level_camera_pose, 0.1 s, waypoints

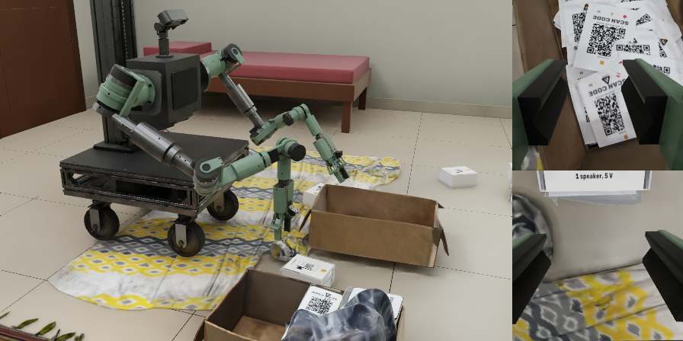R 95 811 1565, 0 100 1, -50 1 -86, 61. L 370 745 1952, 50 81 -32, -56 3 -83, 35. Camera 987, 0 34 94, 100 0 0
R524703641500600501450501414061 L593686738550581468444503417035

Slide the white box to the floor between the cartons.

R524702642500600501449501414062 L593687738550580468444502417035
